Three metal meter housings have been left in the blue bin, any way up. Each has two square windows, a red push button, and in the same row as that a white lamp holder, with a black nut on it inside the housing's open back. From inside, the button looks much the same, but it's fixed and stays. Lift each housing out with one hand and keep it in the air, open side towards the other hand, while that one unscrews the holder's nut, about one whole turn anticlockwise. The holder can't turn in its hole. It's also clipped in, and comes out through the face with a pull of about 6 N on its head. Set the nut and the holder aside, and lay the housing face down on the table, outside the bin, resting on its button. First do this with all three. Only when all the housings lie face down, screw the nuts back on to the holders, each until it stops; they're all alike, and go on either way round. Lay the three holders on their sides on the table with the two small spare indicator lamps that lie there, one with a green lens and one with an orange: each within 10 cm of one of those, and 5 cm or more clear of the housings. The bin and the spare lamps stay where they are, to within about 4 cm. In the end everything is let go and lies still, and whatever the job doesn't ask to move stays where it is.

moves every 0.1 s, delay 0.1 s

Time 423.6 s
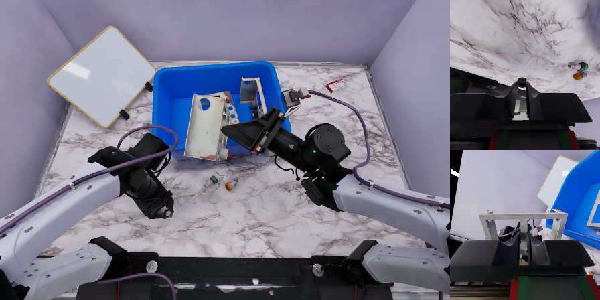C562 R503610326418483554510590543015 L459670291502600501576497565020

R499490504504504504490 L494521496497499506490
R499491503503504504490 L496516497498500505490
R499492503503503503490 L496511496497500504490
R500494502502503502490 L495507495497500504490
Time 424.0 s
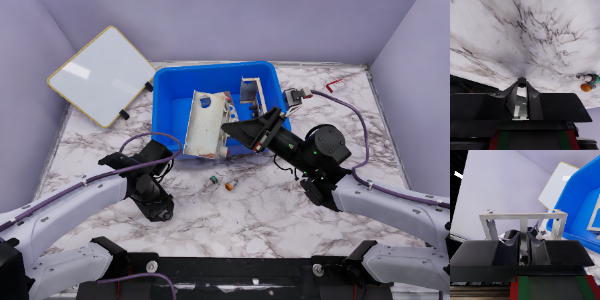C562 R502609326419480555509589545015 L459675291501600503576498565020

R500497502 L495505493496500504490
R500498501 L494504492495500505490
L494504491495500505490
L493504490495500505490
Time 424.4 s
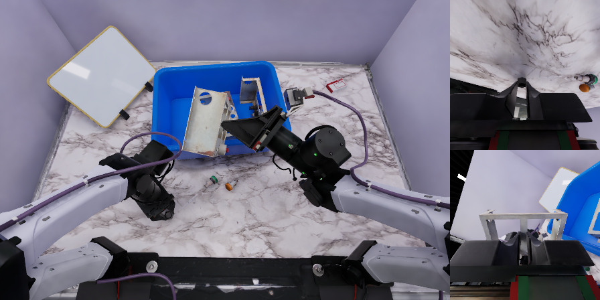C562 R503608327421478557509588546015 L459675292501600503576497565020

L494503491495500504490
L495502492496500503490
L496501493497500502490
L498500495
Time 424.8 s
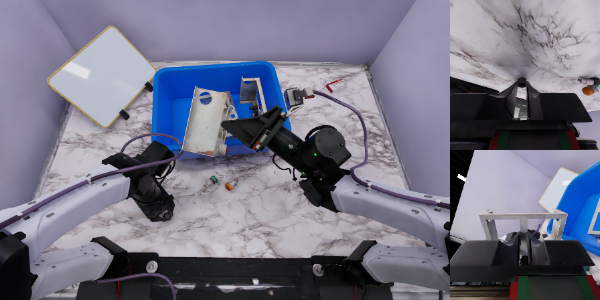C562 R503608327421478557509588546015 L458676291498600501576501566020

L499500497
hold
hold
hold
